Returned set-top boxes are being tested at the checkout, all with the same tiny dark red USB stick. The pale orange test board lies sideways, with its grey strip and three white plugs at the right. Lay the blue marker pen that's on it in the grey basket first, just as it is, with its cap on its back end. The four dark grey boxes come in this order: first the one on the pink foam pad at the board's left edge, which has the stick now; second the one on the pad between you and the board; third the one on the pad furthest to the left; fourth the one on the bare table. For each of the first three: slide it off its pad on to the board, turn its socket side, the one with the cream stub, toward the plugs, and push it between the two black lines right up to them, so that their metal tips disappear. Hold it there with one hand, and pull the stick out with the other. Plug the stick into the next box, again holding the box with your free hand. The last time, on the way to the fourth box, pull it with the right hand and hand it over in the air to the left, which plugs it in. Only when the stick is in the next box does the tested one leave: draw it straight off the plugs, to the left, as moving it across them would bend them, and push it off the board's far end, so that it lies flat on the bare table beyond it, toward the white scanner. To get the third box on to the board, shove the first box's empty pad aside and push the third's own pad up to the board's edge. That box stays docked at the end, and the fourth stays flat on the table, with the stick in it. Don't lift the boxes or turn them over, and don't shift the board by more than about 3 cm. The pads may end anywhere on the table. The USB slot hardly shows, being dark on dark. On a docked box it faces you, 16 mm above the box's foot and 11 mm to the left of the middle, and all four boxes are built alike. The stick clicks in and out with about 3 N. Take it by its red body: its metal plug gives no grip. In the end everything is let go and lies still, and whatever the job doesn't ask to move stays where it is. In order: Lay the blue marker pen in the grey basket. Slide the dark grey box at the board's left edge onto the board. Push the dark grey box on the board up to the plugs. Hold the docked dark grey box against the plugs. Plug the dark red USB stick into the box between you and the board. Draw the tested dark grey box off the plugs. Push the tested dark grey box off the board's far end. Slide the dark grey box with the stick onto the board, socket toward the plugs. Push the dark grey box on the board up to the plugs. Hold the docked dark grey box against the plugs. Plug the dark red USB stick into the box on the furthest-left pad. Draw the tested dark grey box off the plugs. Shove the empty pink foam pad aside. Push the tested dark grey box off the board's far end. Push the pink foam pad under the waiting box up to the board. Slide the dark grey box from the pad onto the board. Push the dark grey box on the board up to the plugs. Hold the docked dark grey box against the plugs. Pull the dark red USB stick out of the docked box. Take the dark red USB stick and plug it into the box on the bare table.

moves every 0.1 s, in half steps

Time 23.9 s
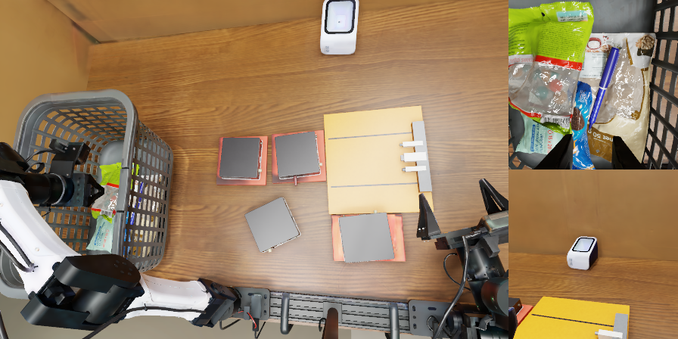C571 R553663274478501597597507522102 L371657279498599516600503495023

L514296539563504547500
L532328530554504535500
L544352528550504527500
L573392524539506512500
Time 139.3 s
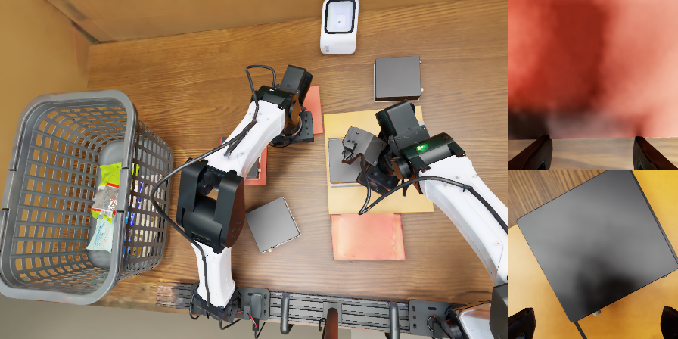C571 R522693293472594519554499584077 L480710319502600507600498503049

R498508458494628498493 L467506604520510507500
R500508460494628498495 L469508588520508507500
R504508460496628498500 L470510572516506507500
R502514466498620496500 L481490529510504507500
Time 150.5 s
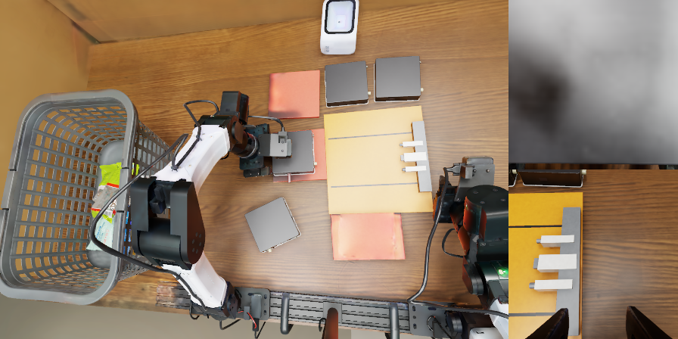C571 R561687282503570572600499497037 L462711305529596501500501400080

R493520482494494502500 L506500498
R493510488 L506500498
R496504494 L504500498
L504500498
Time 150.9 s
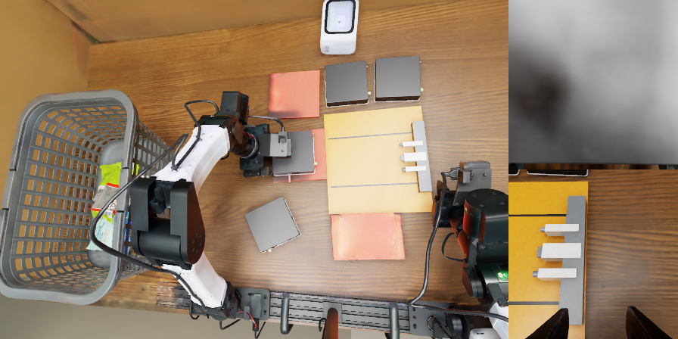C571 R560689280501571571600500499037 L462711305530596501500501400080

L504500498
L504500498
L504500498
L504500498
L504500498
L504500498
L484496497
L466492496
L456480508
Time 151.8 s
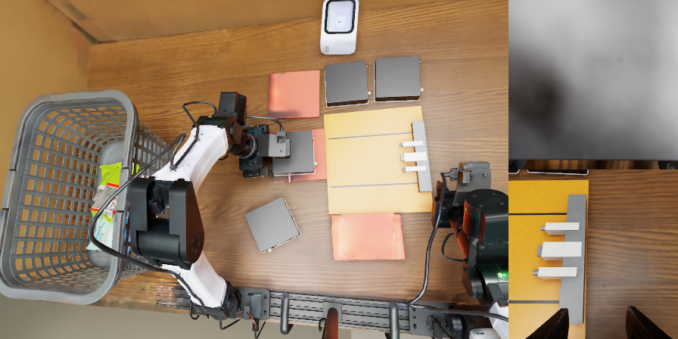C571 R560689280501571570600500499037 L462711305533595499500499400080

L451466523504500508500
L463466524503500510488
L471468528505500514488
L471478526505498514494
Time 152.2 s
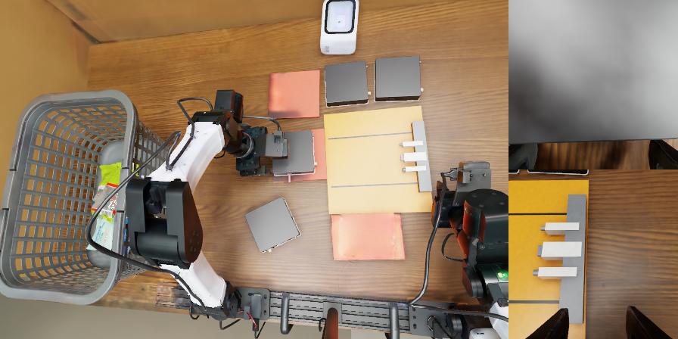C571 R560689280501571570600500499037 L462708303534594494498495400069

L469484526507498514500
L465486528509498514500
L465486528509498514500
L465486528509498514500
L465486528509498514500
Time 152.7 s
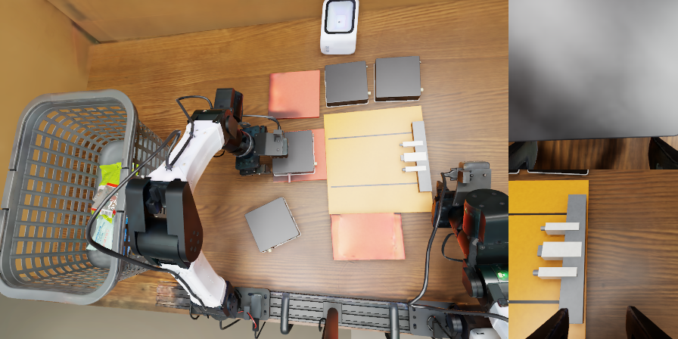C571 R560689280501571570600500499037 L462707304534594495498495400069

L469490522509498514500
L473496513505498512500
L478498509503498510500
L486496507502498506500
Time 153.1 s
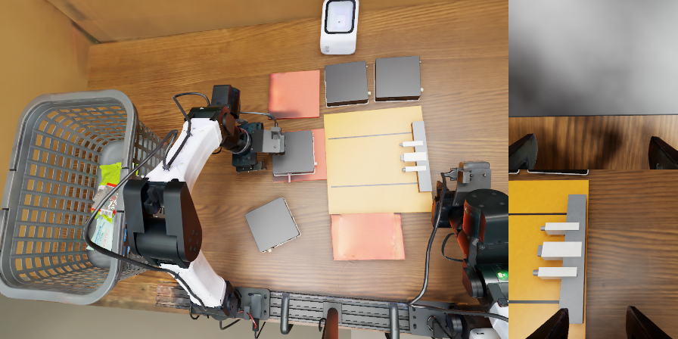C571 R560689280501571570600500499037 L459707306530595497499497400069

L494498502
hold
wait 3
L512502501
L522506503498496500500
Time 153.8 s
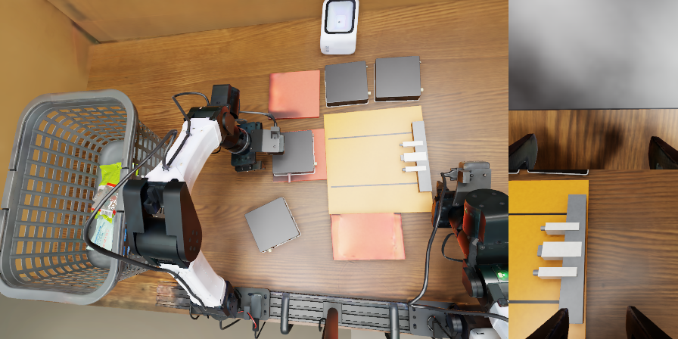C571 R560689280501571570600500499037 L458707306528596497499497400069

L534506502500500494500
L540506502499502490500
L544510502503512476500
L544516500506520464500
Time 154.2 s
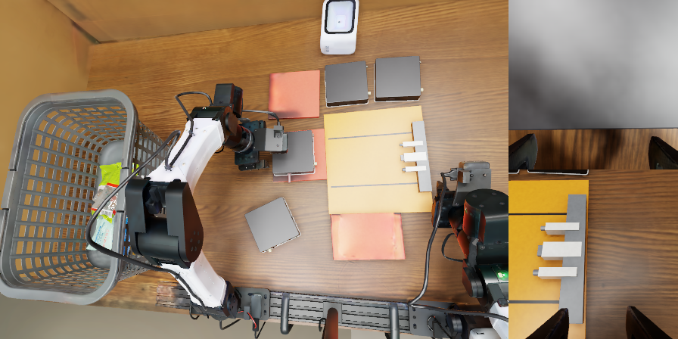C571 R560689280501571570600500499037 L462706308533594499497500400069

L562514499504528468500
L578512492499534474500
L586510490495524486500
L596506489496516494500
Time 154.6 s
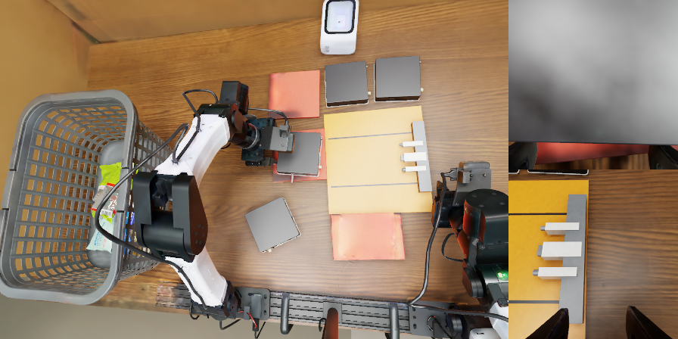C571 R560689280501571570600500499037 L469707309540592498486503401069

L597506481496508496500
L593506483494502496500
L585512478492498492500
L583518472489496489500
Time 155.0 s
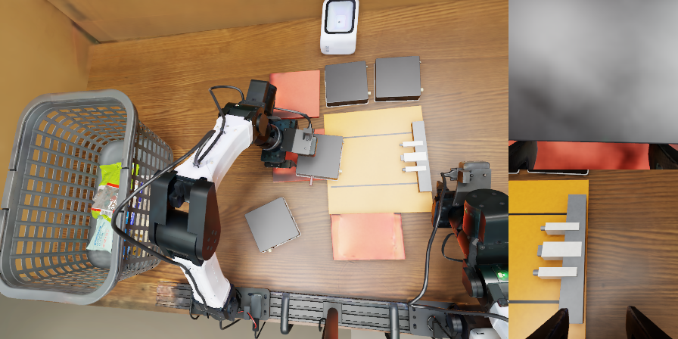C571 R560689280501571570600500499037 L481707307540592496482504402069

L581514474492492494500
L579512474492488500500
L578510468489478513500
L574506466489470521500
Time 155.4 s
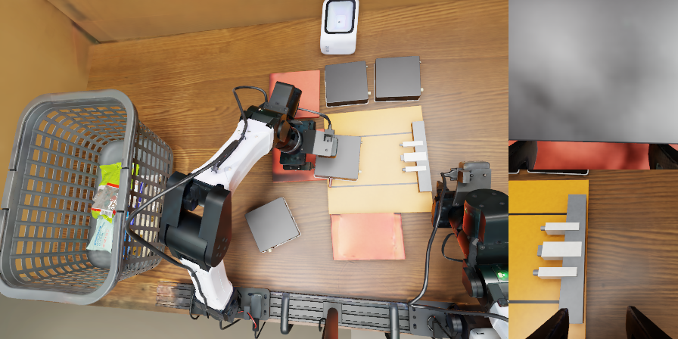C571 R560689280501571570600500499037 L492707304537593498487503401068

L567504470491470518500
L557502475493474514500
L535502484492480508500
L520504493494486504500
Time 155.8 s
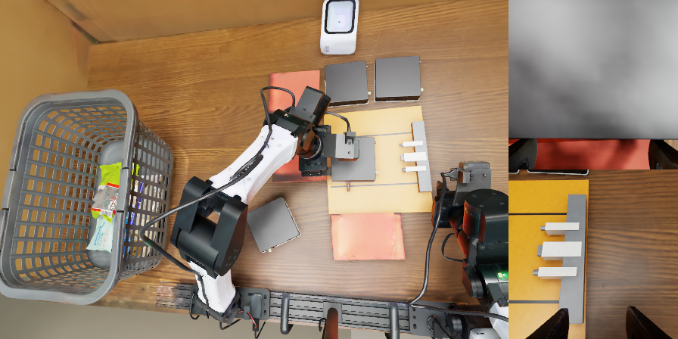C571 R560689280501571570600500499037 L499706301530595499497499400068

L514506495496492502500
L514508495
L514508497
L514506497
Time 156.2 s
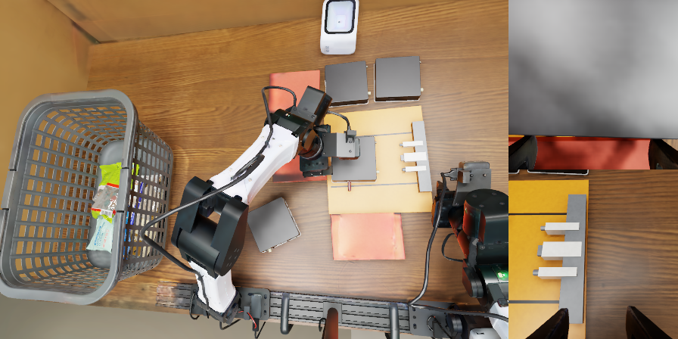C571 R560689280501571570600500499037 L499706301529596499500499400068

L512506495
L510506495
L508506496
L504504498
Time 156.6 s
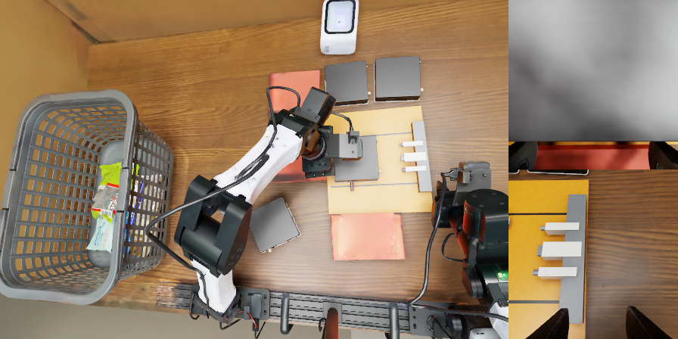C571 R560689280501571570600500499037 L500707300528596498500498400068

hold
hold
hold
L518504493499502490500
L531508486499502482500
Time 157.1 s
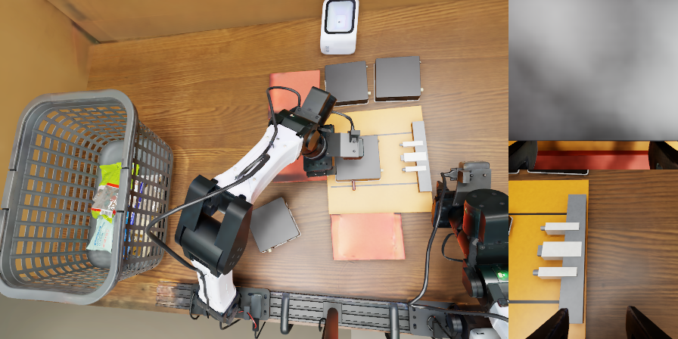C571 R560689280501571570600500499037 L502707302531595500500500400068

L541510480497502480500
L542512470493502482500
L545506476495500482500
L545504480497498484500
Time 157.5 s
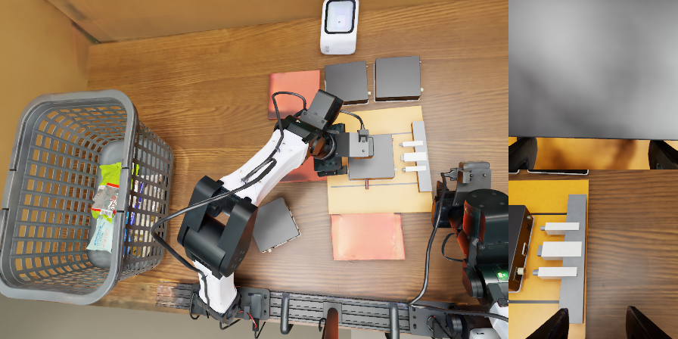C571 R560689280501571570600500499037 L510707302542591503499504400068

L537506482497498488500
L531508482495498490500
L525512481496500494500
L521514479496502496500
